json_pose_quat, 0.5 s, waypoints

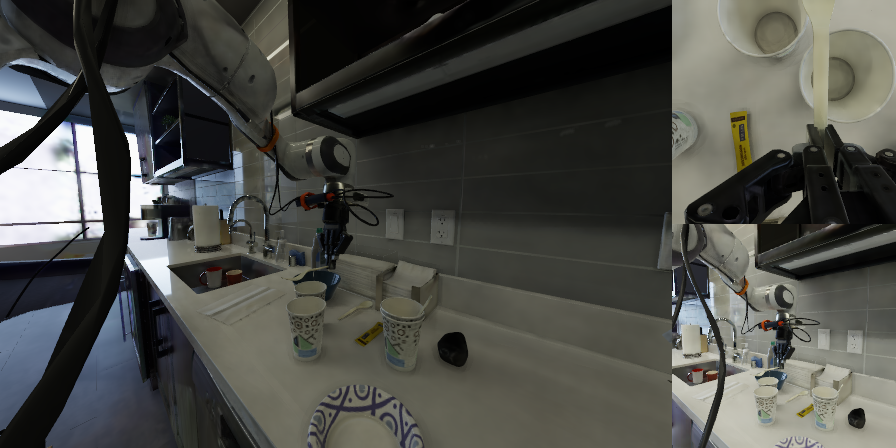R 597 31 173, -24 -7 -97, 14 98 -11, 8. Camera 186 -359 340, 74 67 -10, 67 -74 0
{"arm": {"position": [0.597, 0.031, 0.173], "rotation": [0.117, -0.075, -0.989, 0.045], "gripper": 0.008}}

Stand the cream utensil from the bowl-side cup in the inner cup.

{"arm": {"position": [0.549, -0.081, 0.235], "rotation": [-0.119, -0.263, -0.933, 0.215], "gripper": 0.000}}
